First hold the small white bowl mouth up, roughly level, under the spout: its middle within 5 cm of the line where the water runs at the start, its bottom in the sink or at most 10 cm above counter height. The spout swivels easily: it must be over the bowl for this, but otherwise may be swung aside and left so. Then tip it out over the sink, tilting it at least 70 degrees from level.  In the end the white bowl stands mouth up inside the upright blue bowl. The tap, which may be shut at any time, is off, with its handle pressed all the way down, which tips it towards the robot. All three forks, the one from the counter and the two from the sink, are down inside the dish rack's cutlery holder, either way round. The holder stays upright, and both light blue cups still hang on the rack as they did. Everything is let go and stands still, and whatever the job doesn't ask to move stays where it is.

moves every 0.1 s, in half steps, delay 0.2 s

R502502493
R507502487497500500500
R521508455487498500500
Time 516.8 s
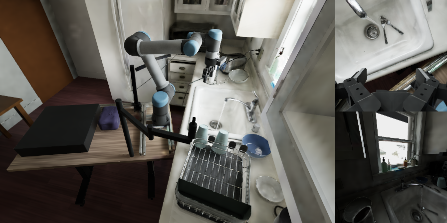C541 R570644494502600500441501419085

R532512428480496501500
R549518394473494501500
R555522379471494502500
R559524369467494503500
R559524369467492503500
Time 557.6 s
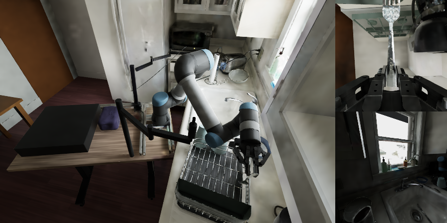C541 R575638317474519405596496473016

R472522430494508505490
R478540451503504500490
R483550463506502498490
R488558476510500497490
R491558479510500497490
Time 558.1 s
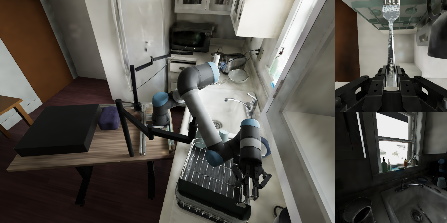C541 R570643304469514406595498469016

R494558489510500497490
R497558493510502497490
R498560497510500497490
R496560495510500497490
R496560498509500495490
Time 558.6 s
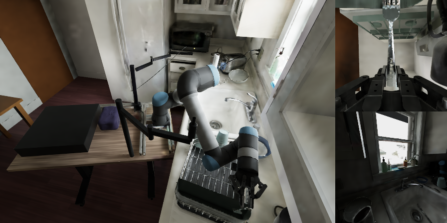C541 R569656300470522407595498468016

R496560498510502497490
R496554498510500497490
R496550498509500498490
R497534500
R497524500
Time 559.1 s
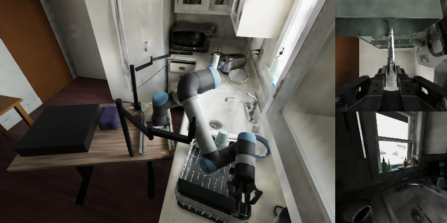C541 R568667300470529409595498468016

R497510500
R497508500
R498504501
R498504501
hold
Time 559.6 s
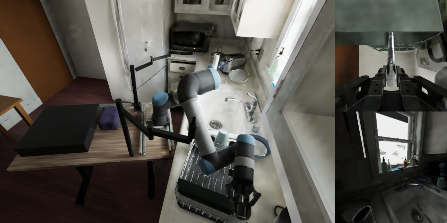C541 R568670300470530409595497468016

hold
hold
R500500500502500499520
R500500500502500499520
R500498500500500500520
R500496503500500500512
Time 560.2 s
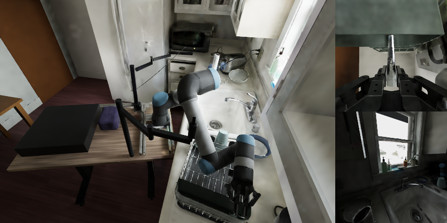C541 R568671300470531410595498468020

R501496504
R502496506
R510484522
R517472540
R530458566502498499500
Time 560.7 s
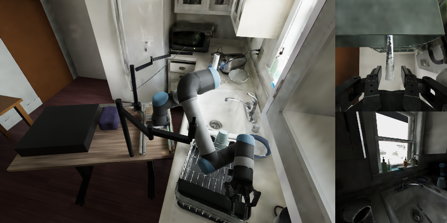C541 R568671301470532410595498468036

R536450577504494499500
R552442594512488496500
R562436604516484495500
R571432615521482491500
R571432615522482493500
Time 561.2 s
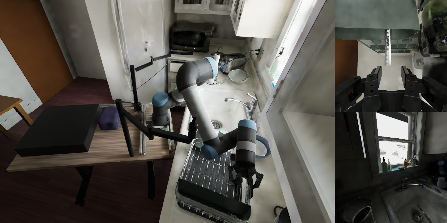C541 R575662316474536410596498472036

R564442618522486490500
R555450620521492488500
R534472626522504483500
R520488630522514480500
R499512636523528477500
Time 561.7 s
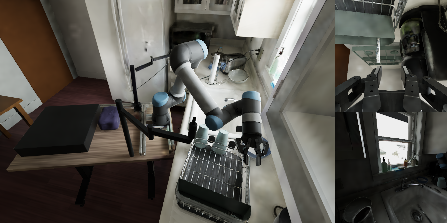C541 R588649342486553416598495481036

R489524640523534474500
R478532643523542471500
R477536644522542470500
R476536642522544473500
R476538642522542473500
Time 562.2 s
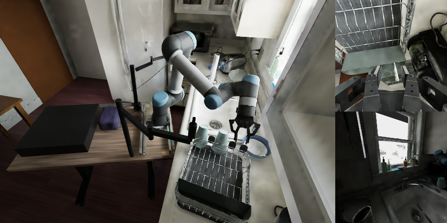C541 R587654372480570432588482456036

R476536642523544471500
R475538645523544471500
R477538644523544471500
R477538644523542471500
R476538642523542471500
